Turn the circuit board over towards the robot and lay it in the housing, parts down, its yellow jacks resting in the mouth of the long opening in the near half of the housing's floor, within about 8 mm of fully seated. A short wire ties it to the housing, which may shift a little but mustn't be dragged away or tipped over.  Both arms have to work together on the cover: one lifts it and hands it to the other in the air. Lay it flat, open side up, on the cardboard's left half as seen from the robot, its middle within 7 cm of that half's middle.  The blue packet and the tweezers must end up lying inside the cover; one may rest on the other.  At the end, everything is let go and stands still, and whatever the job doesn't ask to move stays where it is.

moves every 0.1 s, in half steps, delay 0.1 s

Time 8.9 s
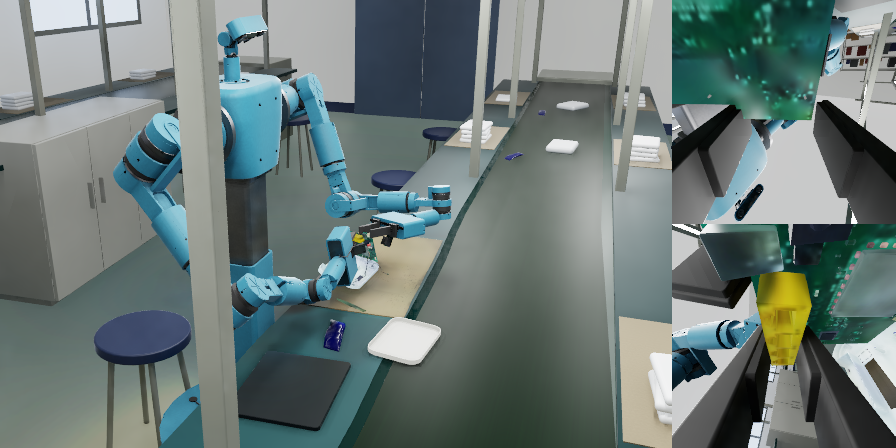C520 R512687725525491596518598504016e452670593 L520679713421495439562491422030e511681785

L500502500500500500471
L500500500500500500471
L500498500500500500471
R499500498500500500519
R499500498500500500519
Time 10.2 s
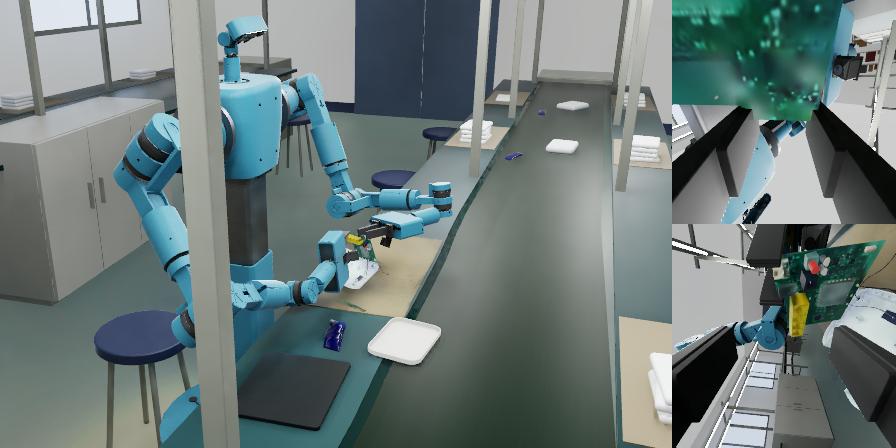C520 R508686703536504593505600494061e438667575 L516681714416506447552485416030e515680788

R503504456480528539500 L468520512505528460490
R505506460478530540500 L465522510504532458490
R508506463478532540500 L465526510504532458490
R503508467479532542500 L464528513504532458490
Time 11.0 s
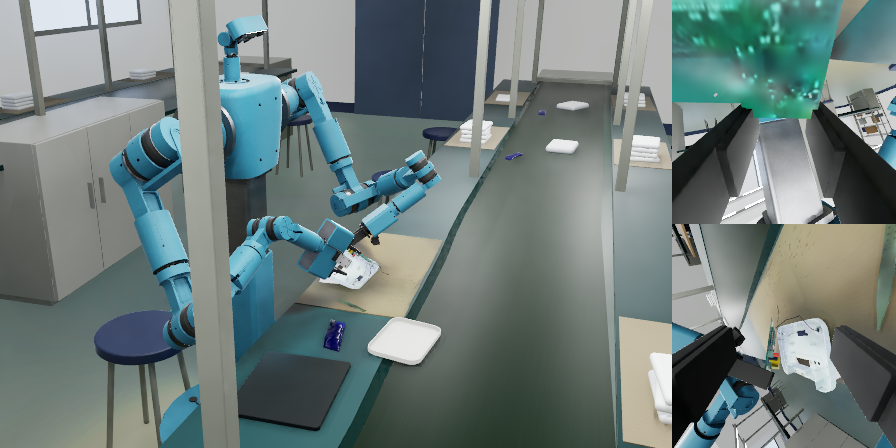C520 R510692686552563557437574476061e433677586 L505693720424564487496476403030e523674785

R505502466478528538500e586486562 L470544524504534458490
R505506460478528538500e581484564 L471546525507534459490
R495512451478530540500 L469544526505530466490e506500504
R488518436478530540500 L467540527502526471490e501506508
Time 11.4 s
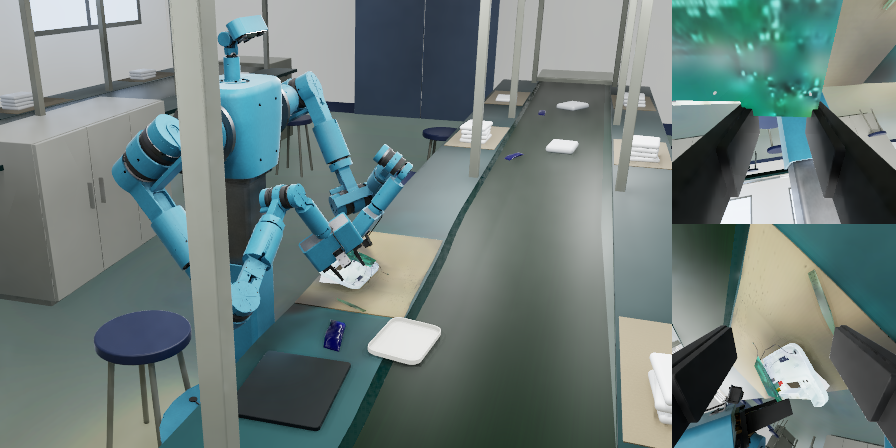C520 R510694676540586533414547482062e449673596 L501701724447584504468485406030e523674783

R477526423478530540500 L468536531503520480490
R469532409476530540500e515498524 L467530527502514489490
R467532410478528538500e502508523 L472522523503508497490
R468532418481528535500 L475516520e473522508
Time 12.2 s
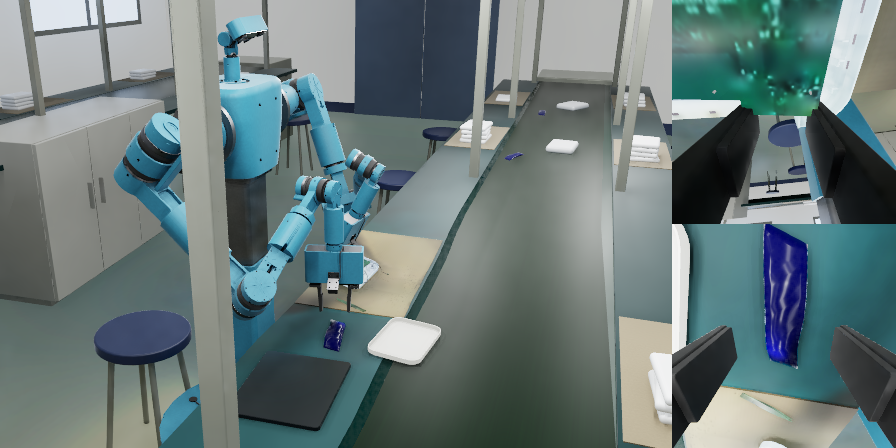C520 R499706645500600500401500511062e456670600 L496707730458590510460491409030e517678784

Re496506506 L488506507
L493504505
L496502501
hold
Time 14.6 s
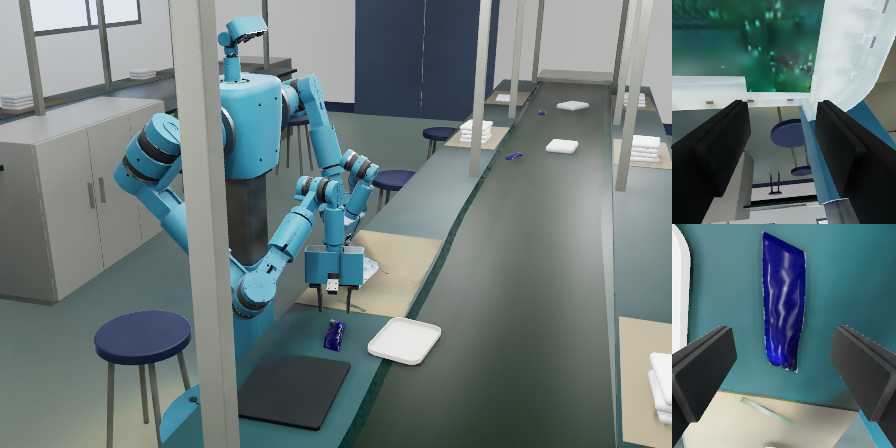C520 R499705645500600499401500511062e456670601 L493709733459590511458491410040e514681785

L500502500
hold
L512494498499500498500
L522488496498500494500
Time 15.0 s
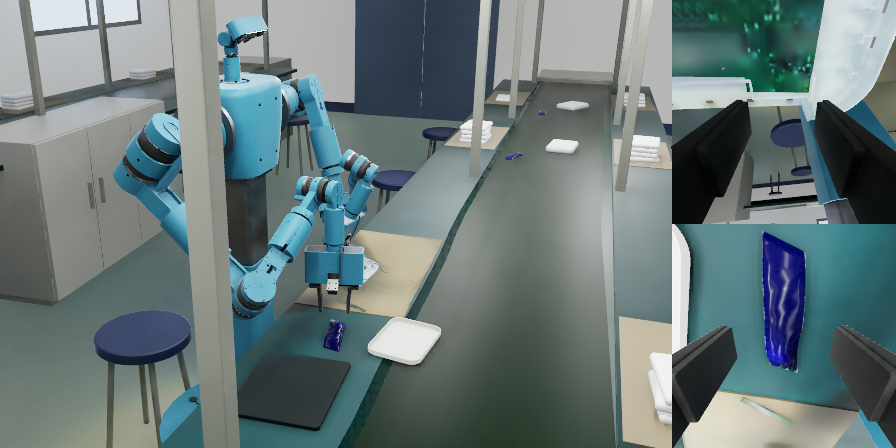C520 R499705645500600499401500511062e456670601 L493708733459591510458491410040e515680785

L551494494496500484460
L574502493494500477460
L588510492492498471473
L597516491490498467488e514494516
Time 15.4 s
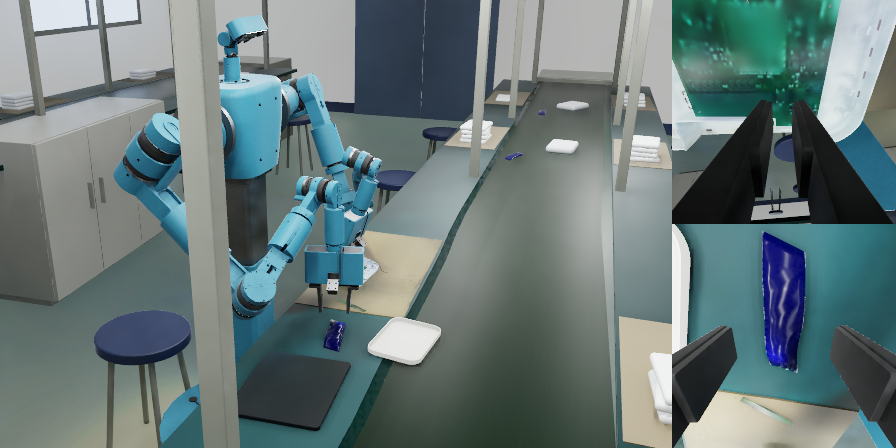C520 R499705645500600499401500511062e456670601 L507709731474596506458494410000e520678787

L589524493491498469500e499506515
L572530493493498475500
L544532497496500484500
L520530501500500494500e474520505
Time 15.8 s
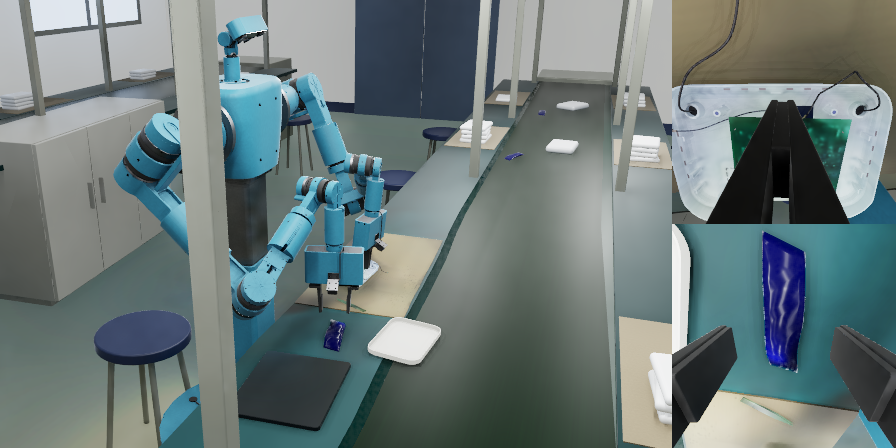C520 R499705645500600499401500511062e456670601 L523714729492600500457497410000e521678790

L503526503e460526495
L490520502
L489510504
L489504506
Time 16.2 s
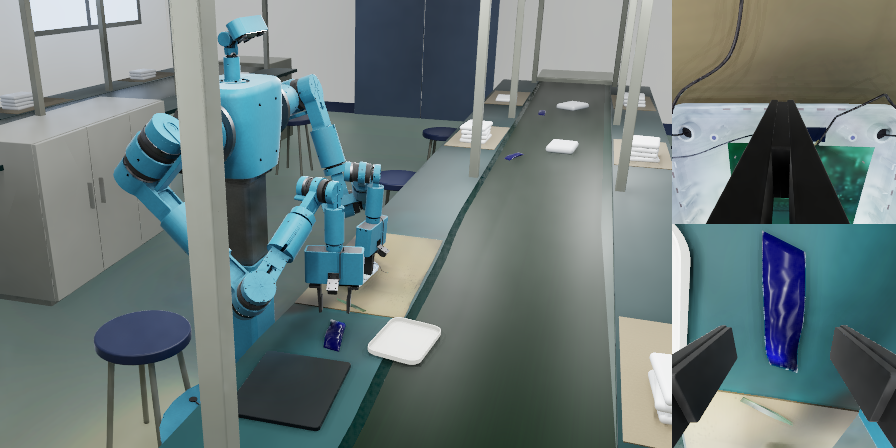C520 R499705645500600499401500511062e456670601 L523718730493600500458497409000e516682791

L491500503e467518491
L492500503e463518486
L490500502
L494498502
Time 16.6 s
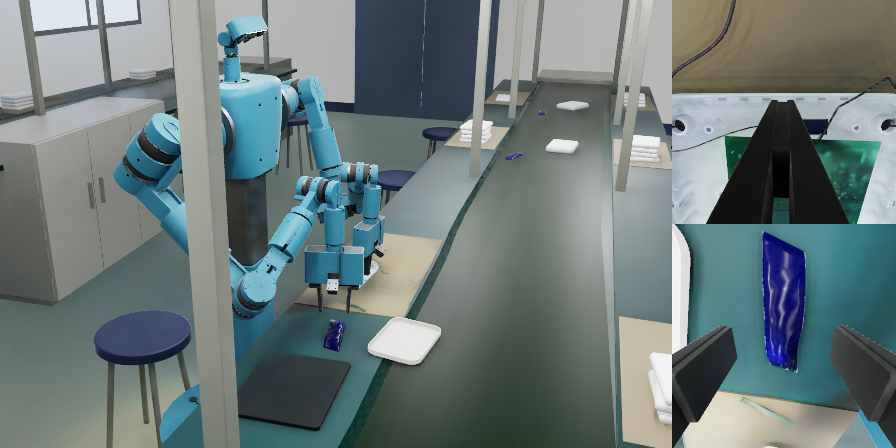C520 R499705645500600499401500511062e456670601 L521718731493600500458498409000e512684789

hold
Le488506496
L504500499e487504494
L505502496
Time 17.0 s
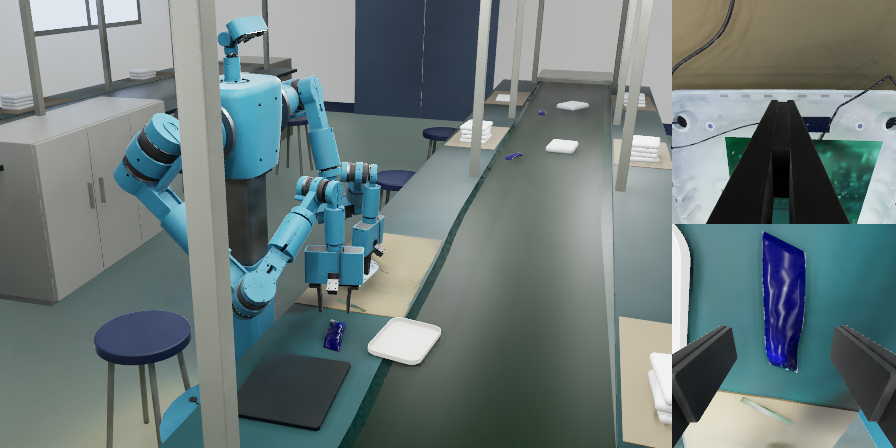C520 R499705645500600499401500511062e456670601 L521718731493600500458497409000e511684789

L504500499
hold
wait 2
R501514502502502499500 L502488499
R501530504500504500500 L504476501
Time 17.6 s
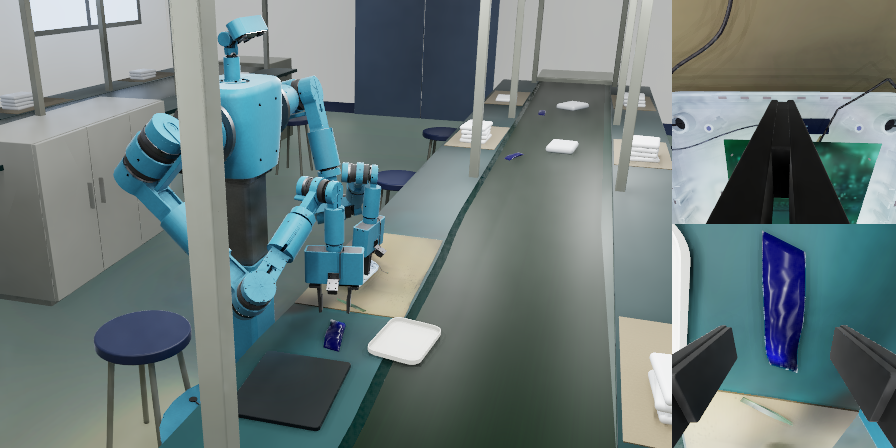C520 R499706646501600500401501511062e455671601 L521717731493600501458498409000e511684788

R501542504500506500500 L517462505501496504530
R499550504500506500500 L527452509503492509530
R499550503 L546442515504486518521
R499548503501504502500 L562434524507482525505
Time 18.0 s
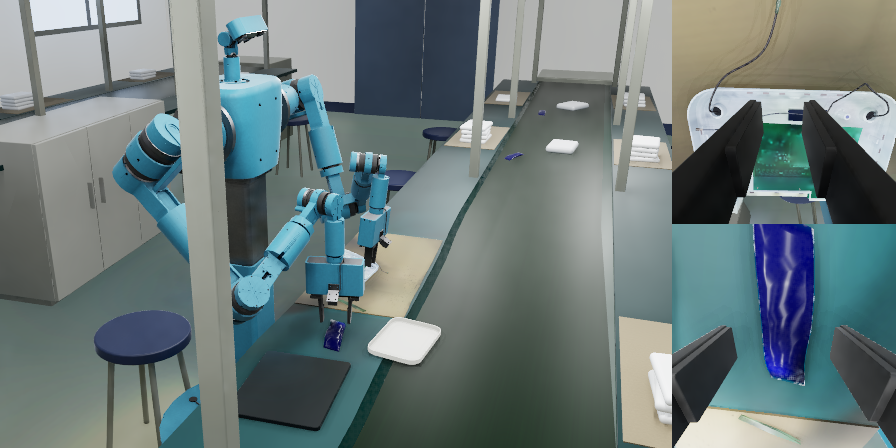C520 R500716647501600500401501515062e451674601 L527707733485599503463497407030e517678785

R498536501e480518509 L572440527509480526500e583436500
R497528499e484514510 L579444529511476530500e595424517
R498516501 L573458531509480524500
R498508501 L560468525507484521500
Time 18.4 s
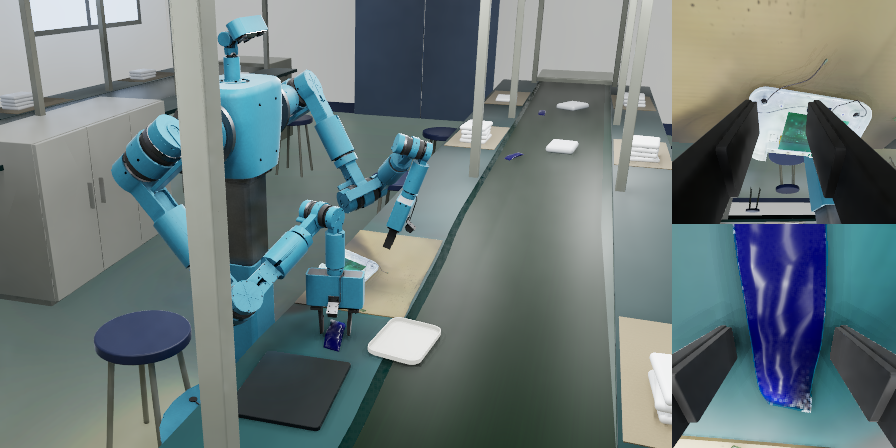C520 R500722646500600500401500516062e448677602 L542696739464593506478498402030e530667784

R500504500498500501478 L530484513504490511500
R500504500498500501478 L508498504e523484523
R500502500500500500488 Le519490523
R500500500500500500494 L502500506
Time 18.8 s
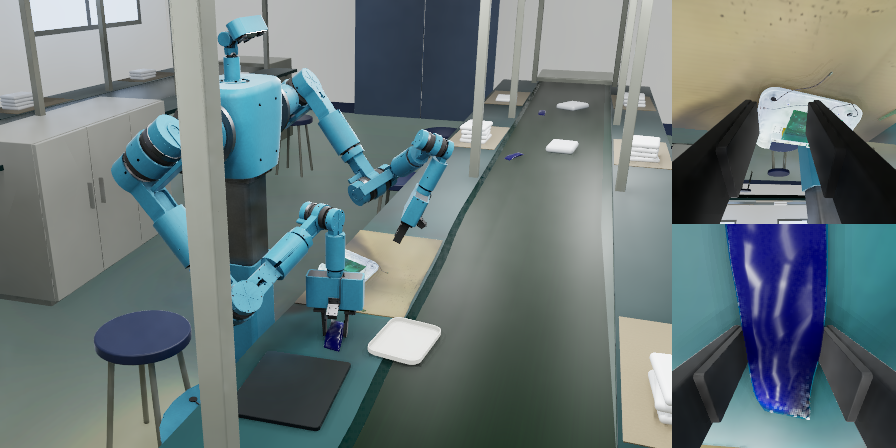C520 R500723646500600500401500516045e448677602 L546695741458591506483498402030e536661786

R500500500500500500495
R500500500500500500495
R500500500500500500505
hold
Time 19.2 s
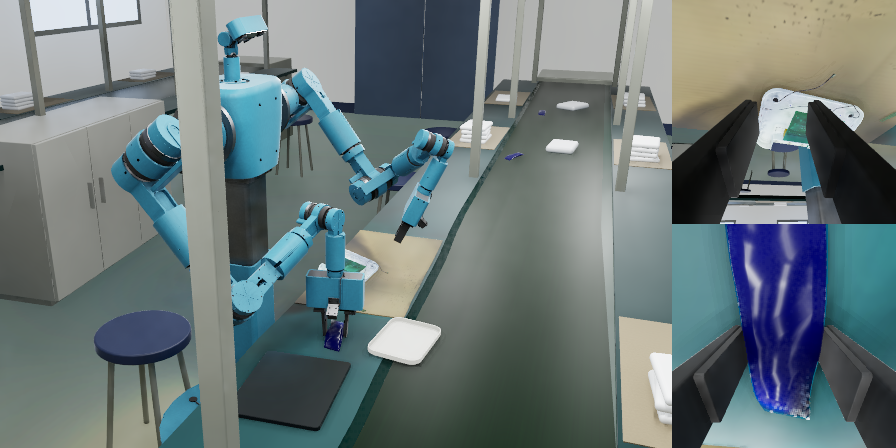C520 R500723646500600500401500516045e449676602 L546694741459591506483499402030e537661787

R502486499
R504470499
R520462497502504499500
R535462496502508499500
R552462492499512498500
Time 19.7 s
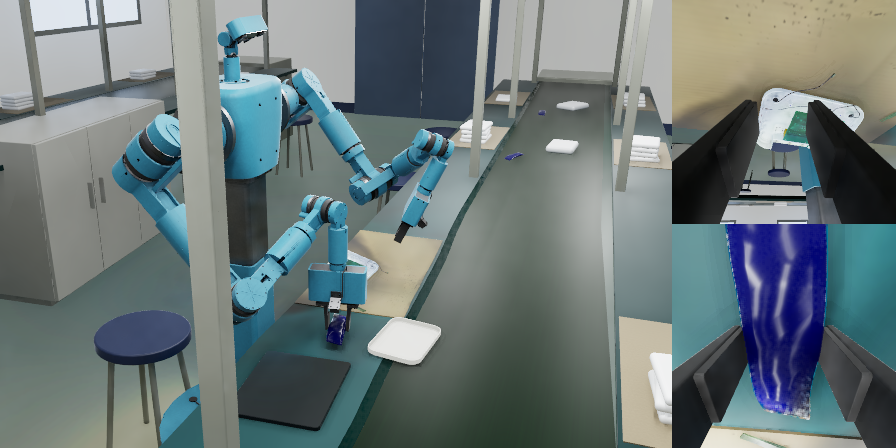C520 R503716645500600500402500519045e453673603 L546694741459591506483499402030e537661787

R568464488499516498500
R586474486500518500500
R596484484500520500500
R592492484500520500500e547464530
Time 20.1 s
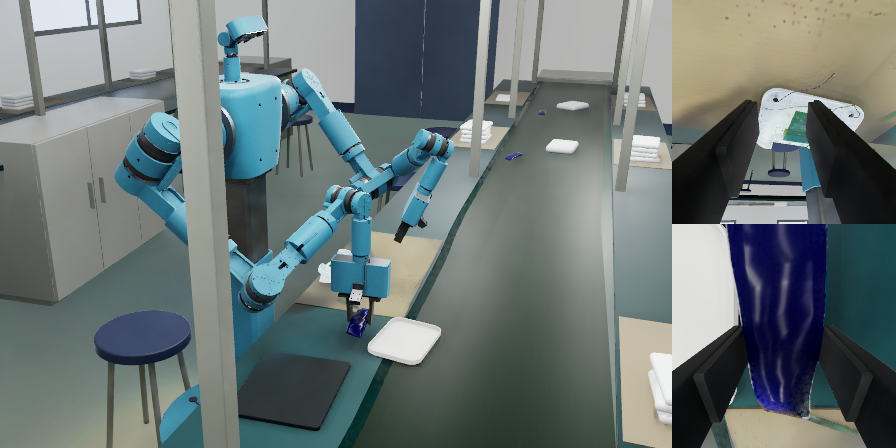C520 R521711642500600500406500533045e463666605 L546694741459591506483499402030e537661787

R584496487500518500500e541466532
R565500487500516500500
R552500492500512500500
R528500496
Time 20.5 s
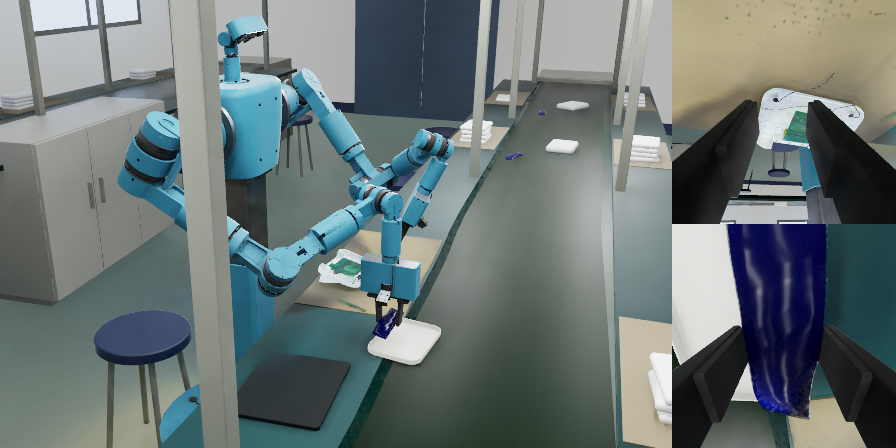C520 R536711639500600500410500544045e470660610 L546694741459591506483499402030e537661787

R506498500
hold
hold
R503512501
R503524503
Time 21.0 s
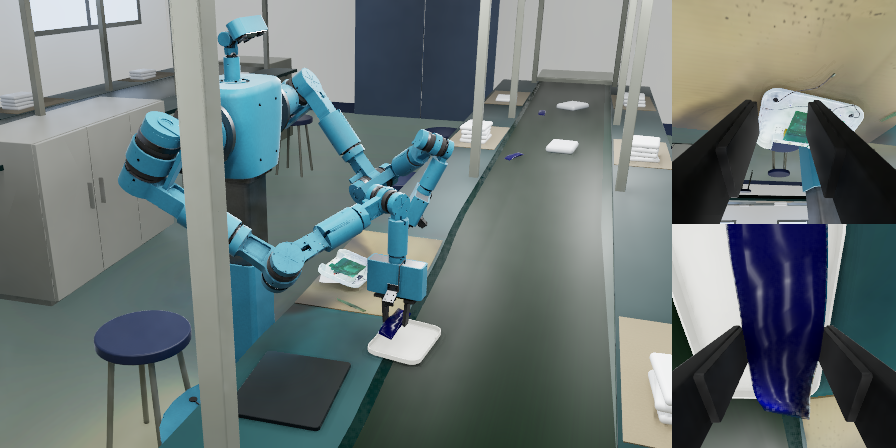C520 R537711639500600500410500544045e471658611 L546694741459591506483499402030e537661787

R501534502500502500500
R503540501
R501536502
R499532503
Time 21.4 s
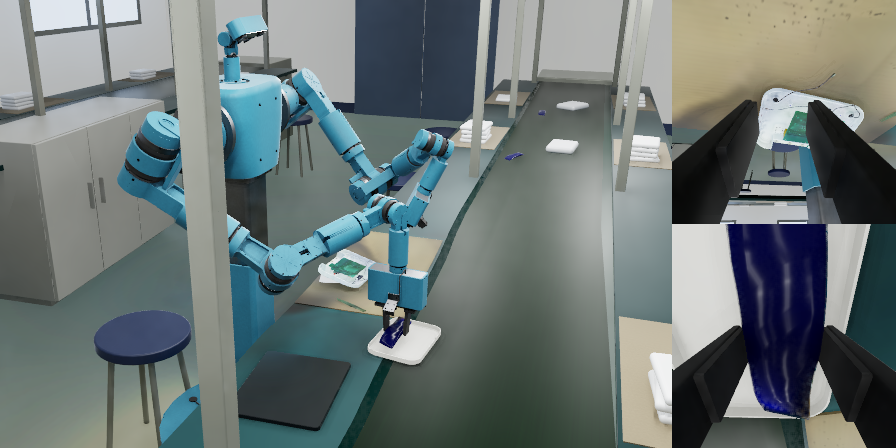C520 R538719640500600500411500545045e470660612 L546694741459591506483499402030e537661787

R500520500
R499510498
R500506500
R498504501
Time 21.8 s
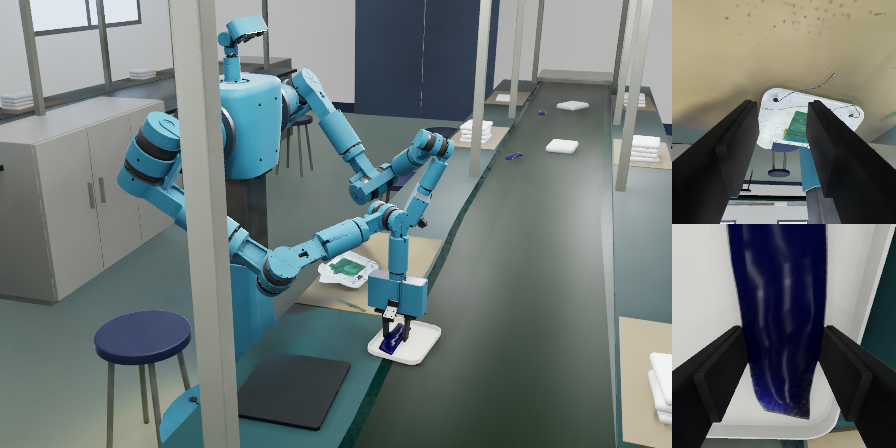C520 R538722640500600500411500545045e469661612 L546694741459591506483499402030e537661787

R500504500500502500514
R500502500500502500511
hold
hold
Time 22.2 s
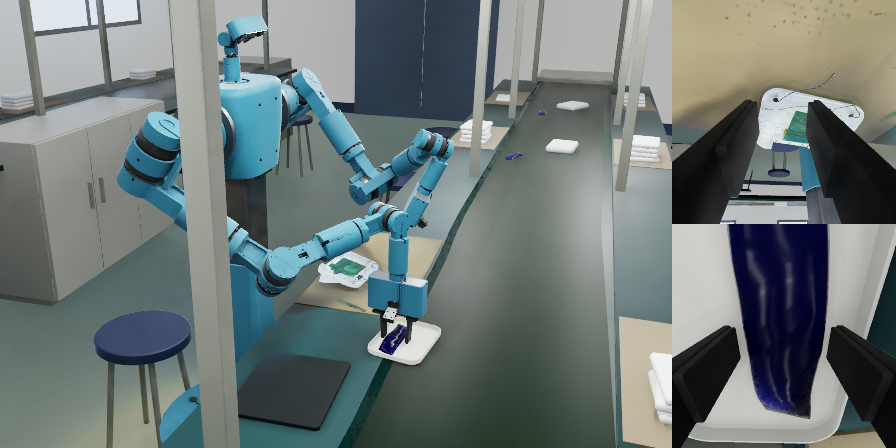C520 R538722640500600500411500546056e469661612 L546694741459591506483499402030e537661787

hold
hold
R499482503500498500500
R497464503
R490456519500486500474
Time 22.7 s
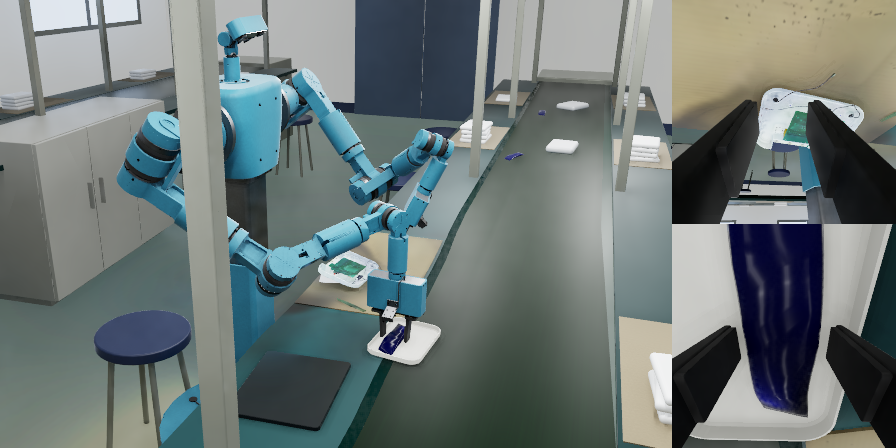C520 R537719640500600500411500545056e470661612 L546694741459591506483499402030e537661787

R484454531500474500474
R473462548499460498486
R462474560499450498500
R455482569500444500500
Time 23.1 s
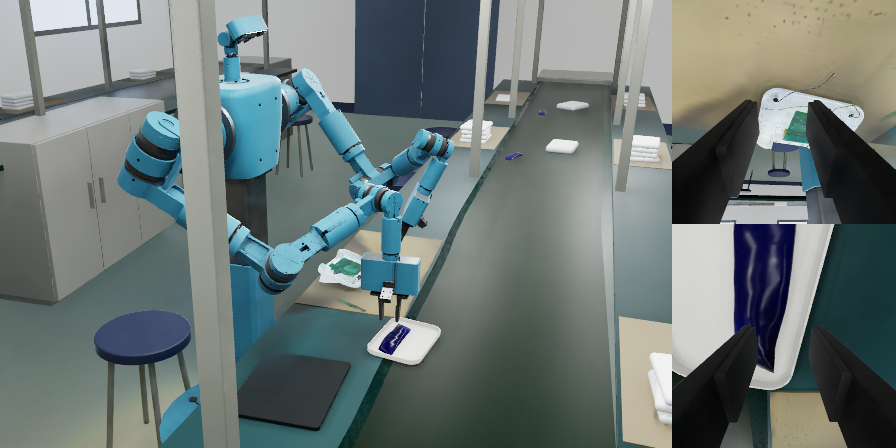C520 R531711650501600499402501518032e471660614 L546694741459591506483499402030e537661787

R456486573500442500500
R453492576500440500500
R452494575500440500500
R452498575500440500500
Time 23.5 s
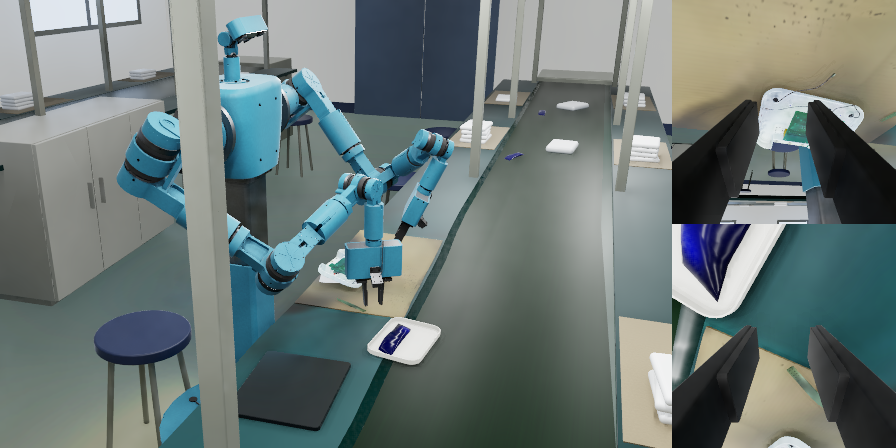C520 R522709666501600499404500472032e471661619 L546694741459591506483499402030e537661787

R453502576500440500500
R456504571500442500500
R458504566500446500500
R467504555500458500500
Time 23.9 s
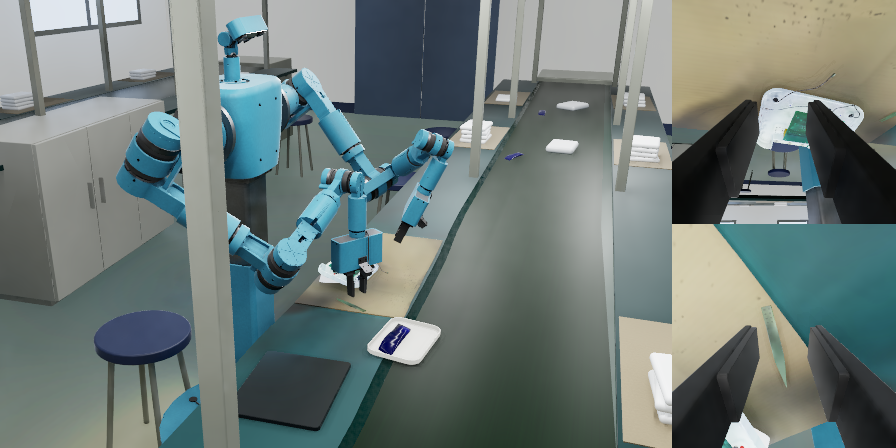C520 R512709681501600499425500434032e472661624 L546694741459591506483499402030e537661787

R473502542500468500500
R487500522500482500500
R496500508e505492496
Re505494492
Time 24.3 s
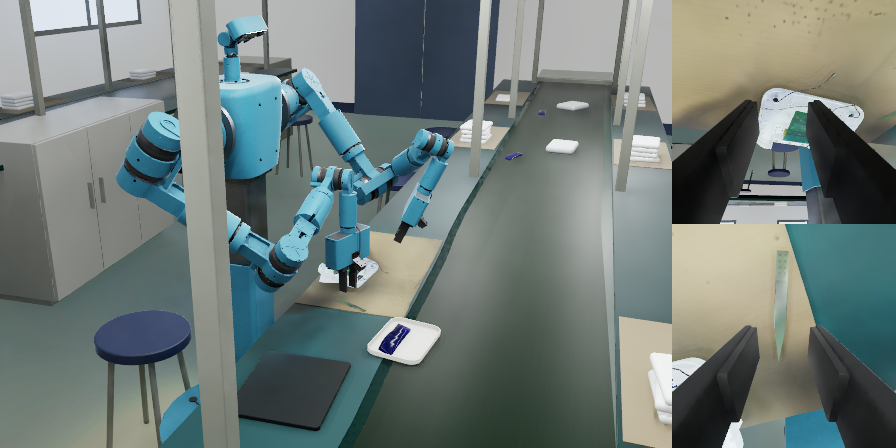C520 R508710688500600500436500423032e472660627 L546694741459591506483499402030e537661787

hold
hold
hold
R507514495500504500500
R512528491500508500500
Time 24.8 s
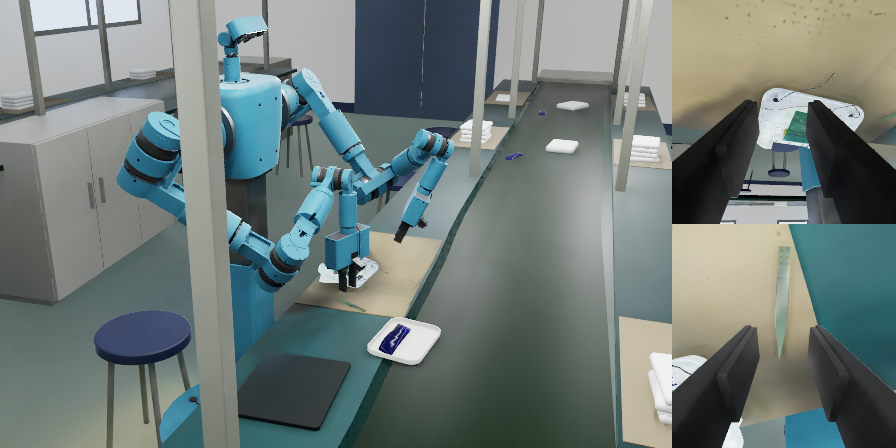C520 R509710687501600500435500424032e472660627 L546694741459591506483499402030e537661787

R512540491500508500500
R510546492500508500500
R504540494
R501532497e498500490
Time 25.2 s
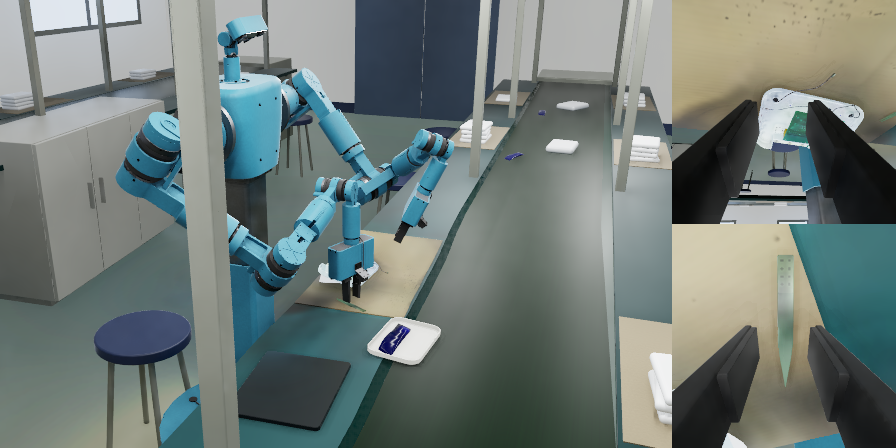C520 R511719686501600500431500427032e471662625 L546694741459591506483499402030e537661787

R499520498e505494490
R501510496
R502504499500500500477
R500502500500500500477
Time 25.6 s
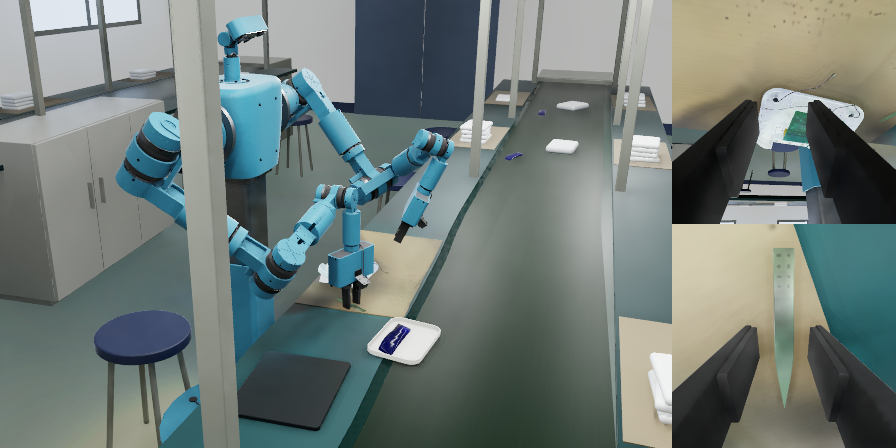C520 R511722686501600500431500427020e470662624 L546694741459591506483499402030e537661787

R500502500500500500489
hold
hold
hold
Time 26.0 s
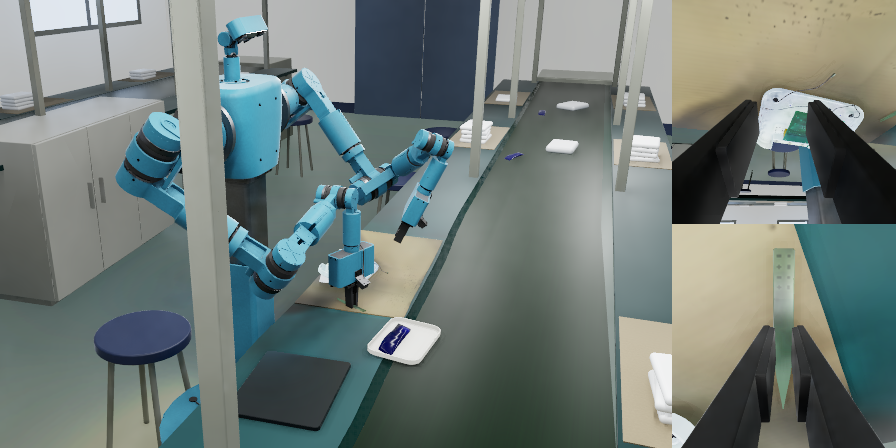C520 R511722686501600500431500427010e471662624 L546694741459591506483499402030e537661787

R501484497
R502468495500504500500
R515460482500514500500
R526460467500524500500
R540466447500538500500
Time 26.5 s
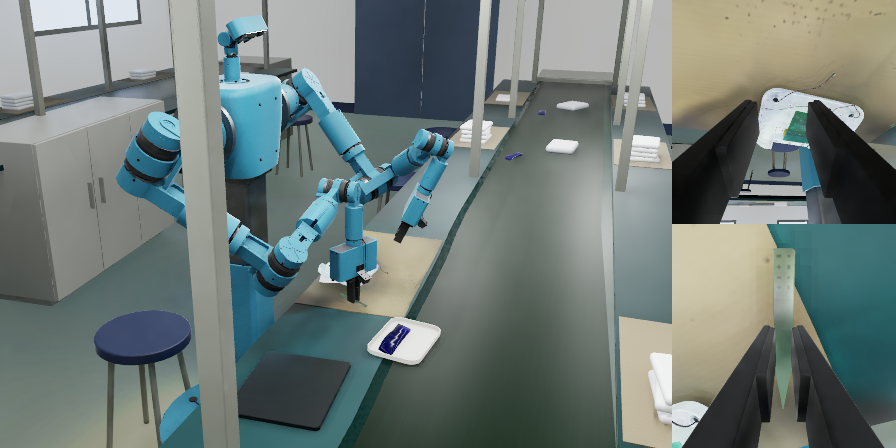C520 R514715682500600500424500435010e472660622 L546694741459591506483499402030e537661787

R552474432500546500500
R559482421500552500500
R560486419500556500500
R561492416500558500500
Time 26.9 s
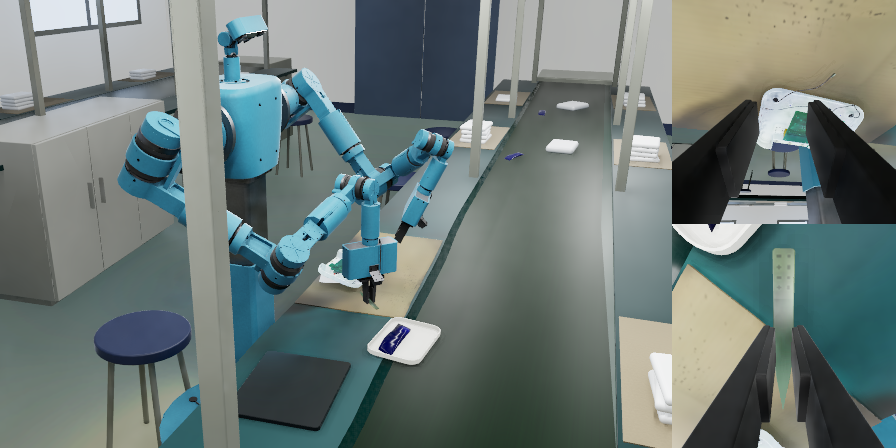C520 R525711666500600500405500469010e474656616 L546694741459591506483499402030e537661787

R563496416500558500500
R563500416500558500500
R562502418500558500500e506488494
R558502420500554500500e508488499
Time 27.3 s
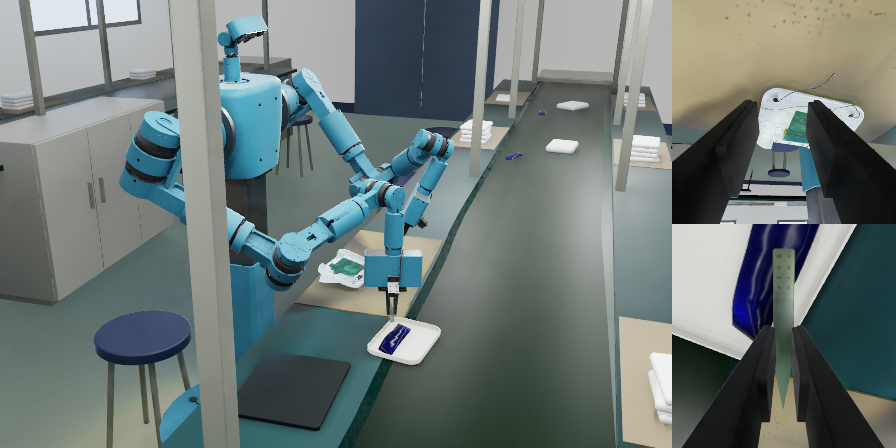C520 R539711646500600499401500514010e476653612 L546694741459591506483499402030e537661787

R553504428500550500500
R544504444500540500500
R534502454500532500500
R517500477500516500500
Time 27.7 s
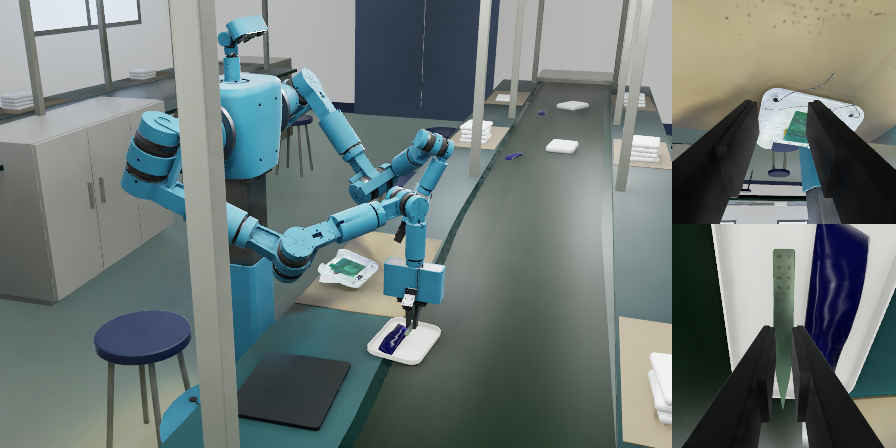C520 R548712633500600500410500544010e478649612 L546694741459591506483499402030e537661787

R504498494
hold
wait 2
R502512499
R502522499
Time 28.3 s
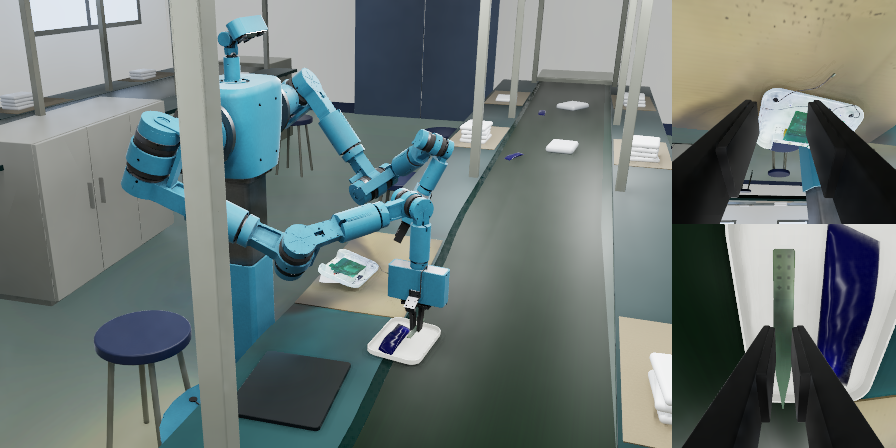C520 R550712633500600500411500546010e478649612 L546694741459591506483499402030e537661787

R499530498
R500534500
R500530500
R500528500
